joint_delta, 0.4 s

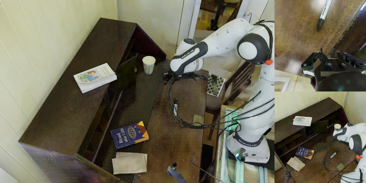R joints -43 13 11 -137 19 157 10, 460 -278 55, 21 4 -98, 83 52 20, 46. Camera 378 709 1137, 18 -61 -77, -96 -29 0

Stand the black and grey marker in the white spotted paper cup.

R466483497510568297557501
